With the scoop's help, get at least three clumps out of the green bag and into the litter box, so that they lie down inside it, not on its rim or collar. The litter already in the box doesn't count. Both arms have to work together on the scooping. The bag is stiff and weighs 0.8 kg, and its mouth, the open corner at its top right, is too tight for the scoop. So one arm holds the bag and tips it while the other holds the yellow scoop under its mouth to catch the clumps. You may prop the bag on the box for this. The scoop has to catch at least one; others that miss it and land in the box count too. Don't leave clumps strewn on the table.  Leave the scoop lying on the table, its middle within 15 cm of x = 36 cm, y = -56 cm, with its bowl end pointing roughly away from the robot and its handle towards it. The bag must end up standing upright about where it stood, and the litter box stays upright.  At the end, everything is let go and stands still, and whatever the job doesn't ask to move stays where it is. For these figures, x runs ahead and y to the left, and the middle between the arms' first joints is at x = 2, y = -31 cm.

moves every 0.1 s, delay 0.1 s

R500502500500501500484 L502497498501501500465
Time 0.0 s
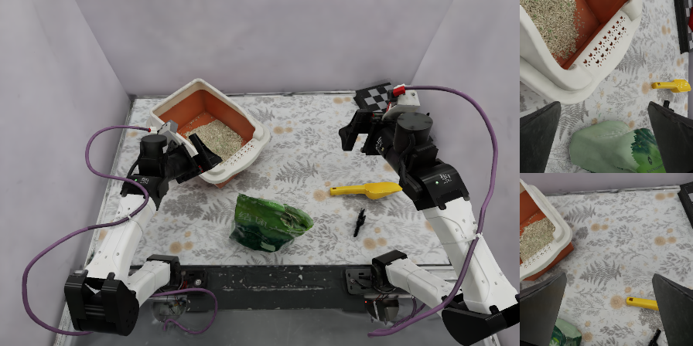C560 R558652369480532593597522513091 L459689370542553574579438499092

R501504500499502500484 L504494495502502500465
R501510500498505500488 L510485488505504500476
R502515500497508501500 L515477482507507500500
R503519501496511501500 L522468475510509499500
R506519501496514501500 L523464473511510499500
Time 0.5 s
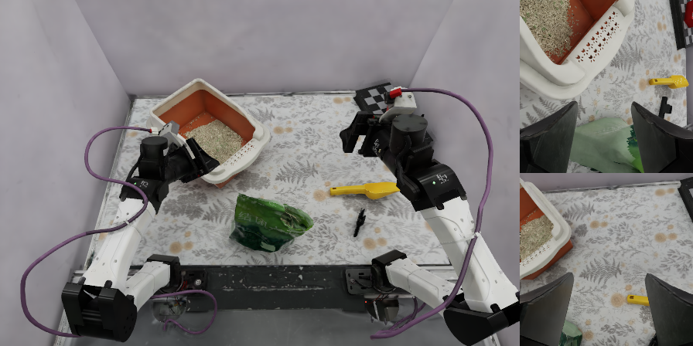C560 R557655369482534592597522511076 L462687367545551574578438495057

R508517502496515501500 L522463475511510499500
R509519502496516501500 L522461476512509499500
R510522503495517501500 L522460476512509499500
R510525502494517500500 L523460475513510499500
R509518502496514500500 L514468483510506499500
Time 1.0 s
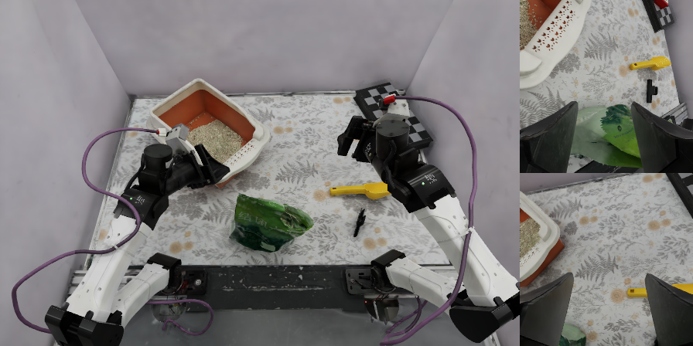C560 R557662369495540592597523496076 L472674355557540571575440473057

R509521501496516500500 L514468483511507499500
R510524500495518500500 L516468481513509499500
R509523500495517500500 L517469481513510499500
R510528500494519500500 L517466479517512499500
R512531500494522500500 L516465481520513498500
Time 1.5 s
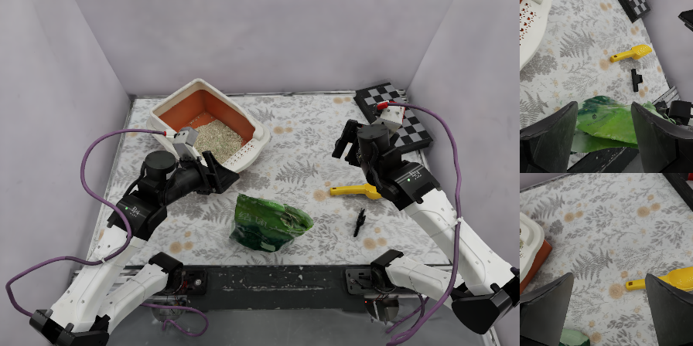C560 R558669369506545589596523482076 L479667348566533568571442460057

R512535499493524500500 L518466480523516498500
R513538499492525499500 L519465482525517497500
R514538498492526499500 L518470484525518497500
R515537497493526499500 L519476483525520497500
R515535496493527499500 L518482484525521497500
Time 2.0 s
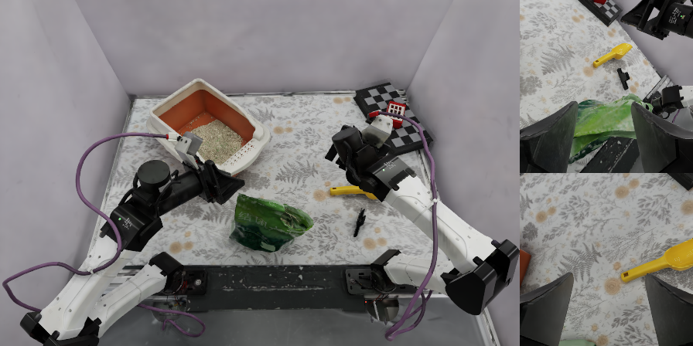C560 R559684370527556578587520455076 L484658340578516560560454435057

R515533496494526499500 L518485483525523497500
R515531496494526498500 L516485483526523497500
R513526496496525499500 L514484483527524496500
R513523497497525499500 L512485484527523496500
R512522498497525498500 L512486484527523496500
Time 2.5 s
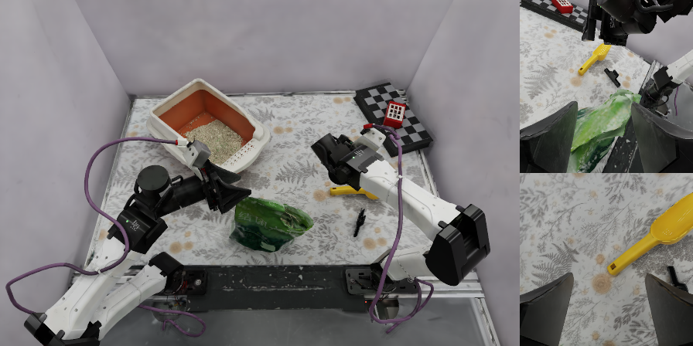C560 R561698369544565562573514433076 L489658336590505543543468416057

R513522498496525497500 L512487483527524496500
R514523498496525497500 L511489484527524496500
R514523497496524497500 L510492485527523497500
R515521496496523497500 L509493485525522497500
R513513496497518498500 L507492486521517497500
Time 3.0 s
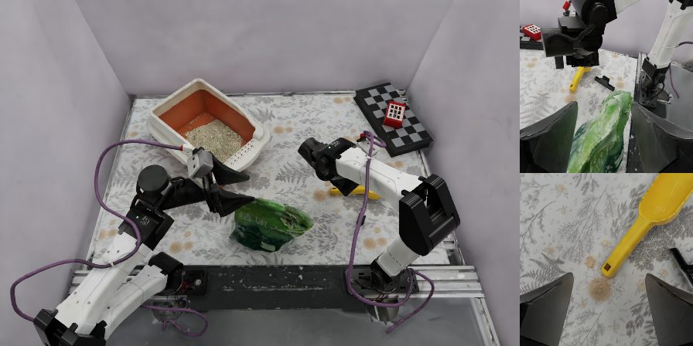C560 R561711369558569543553508415076 L493657332598495520519489402057

R511511496496515498500 L505492487520515497500
R510508495496513498500 L504494489518514497500
R509508496496512498500 L504496491516513498500
R509506495496510497500 L503499494513510499500
R510504494496508497500 L502500494511508499500
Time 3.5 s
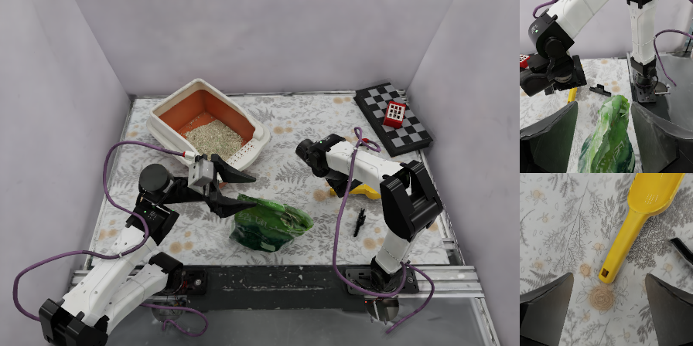C560 R563718369563572529537505407076 L495656328600490500501508400057

R509502495496508497500 L501499494510507499500
R510503495496508497500 L501500495510507499500
R510503496495507496500 L501501496508506499500
R510502495495506496500 L501502498507505499500
R509501495495506496500 L501502498506505499500
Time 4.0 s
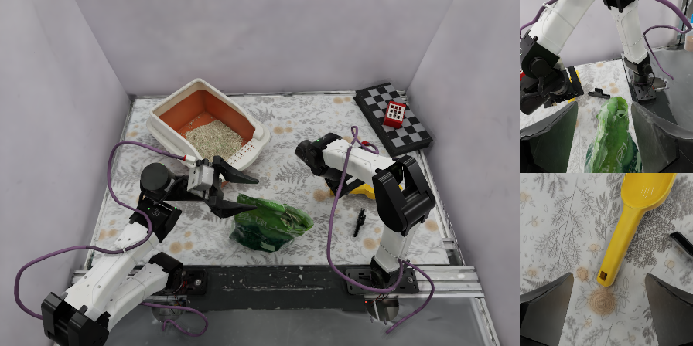C560 R563721369565573523531503405076 L496655326599489491493516402057

R509499495496504496500 L501501499505503500500
R509497494497503496500 L500501500504502500500
R509495494497502496500 L500501500503501500500
R509495494497502496500
R509495494497502496500
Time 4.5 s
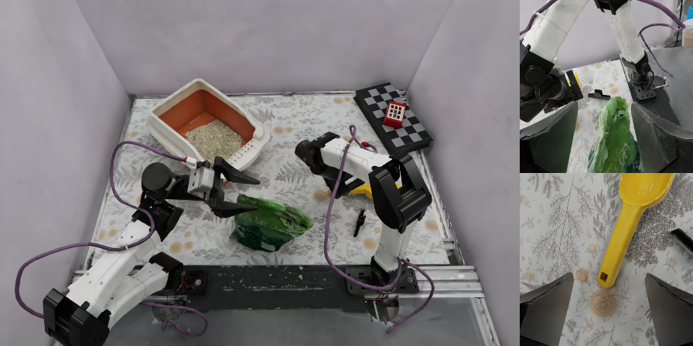C560 R563722369565573522529503404076 L496655325599489488491519402057

R510495494497502496500
R509495495497502496500
R507496497498501497500
R504497499
R502499499
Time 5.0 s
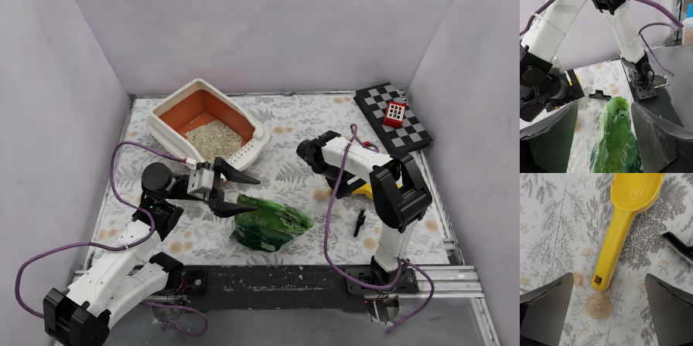C560 R565721368567572518527500404076 L496655325599489488490521403057

hold
hold
R501500502
R500499502
R500499502
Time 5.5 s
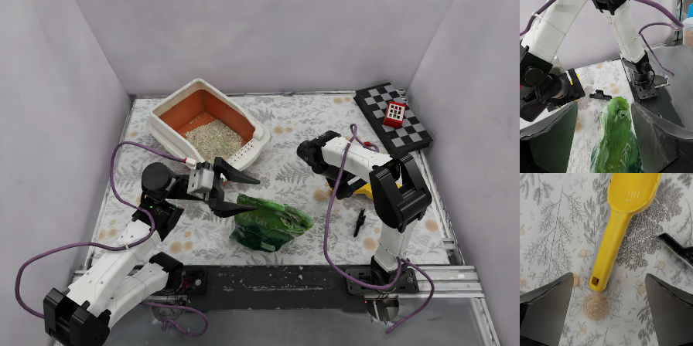C560 R565721367567572518526499404076 L496655325599489488490521403057

hold
R500504502 L500505501
R500508501 L500509502
R499520501 L501521504
R499531501 L502529505
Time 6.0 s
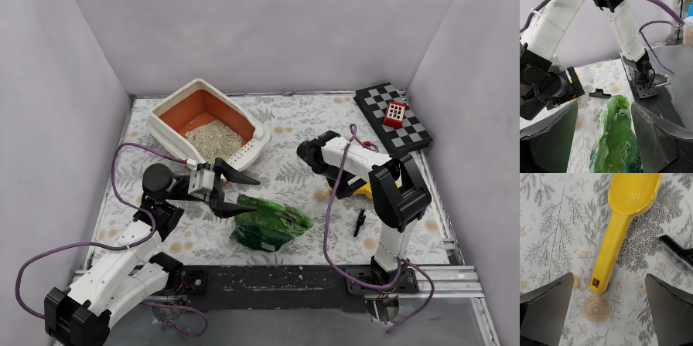C560 R565721368568571518527499404076 L496658326599490488490521403057

R500540500 L503534506
R500543501 L503533506
R498535503 L502522504503500498500
R498526504503501502500 L501512502504500497500
R498515503503501502500 L501500500505500497500
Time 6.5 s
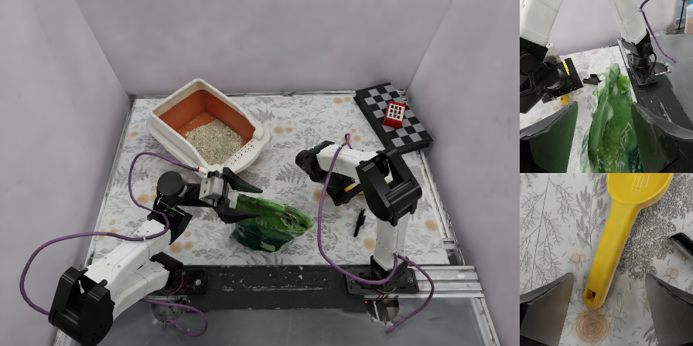C560 R566733367569571517527497404076 L497673329599492489490515402057

R499509501 L500494500505500497500
R500507499 L500494500503500498500
R501506498 L500496500
R502506497500500500460 L500497500501500499460
R501505497499500500460 L500498500500500500460
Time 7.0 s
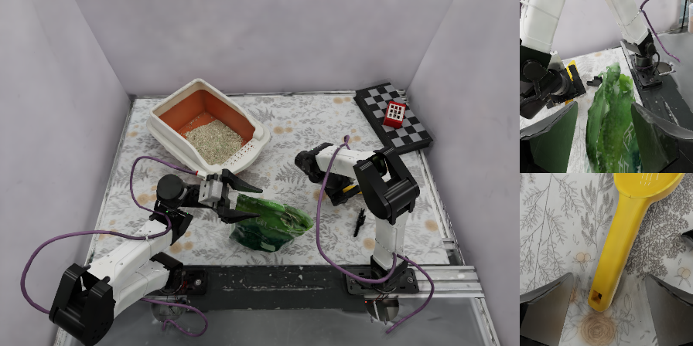C560 R565736368568571518526499403063 L497673329599490488491520403046

R501503498500500500460 L500499500500500500460
R500501500500500500463 L500499500499500500481
R500501500500500500468 L500499499499500500486
R499500500500500500476 L501499500500499500491
R499500500500500500476 L501499500500499500491
